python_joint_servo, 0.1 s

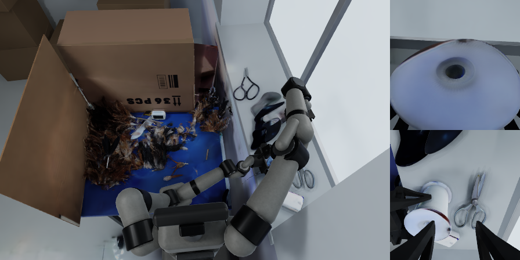R joints -105 39 -115 -41 61 70 -70, 386 -465 415, -9 0 -100, 4 -100 0, 44. L joints -7 -16 -67 -88 3 25 -15, 299 -408 293, 10 -98 -18, -99 -11 1, 89. Camera -136 -5 1282, 53 -4 -85, -9 -100 -1
right.servo_j([-1.828, 0.673, -2.010, -0.714, 1.056, 1.228, -1.217])
right.gripper.move(0.044)
left.servo_j([-0.124, -0.283, -1.167, -1.535, 0.055, 0.432, -0.264])
left.gripper.move(0.089)

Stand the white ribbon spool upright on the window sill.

left.servo_j([-0.125, -0.274, -1.166, -1.550, 0.056, 0.440, -0.256])
left.gripper.move(0.090)
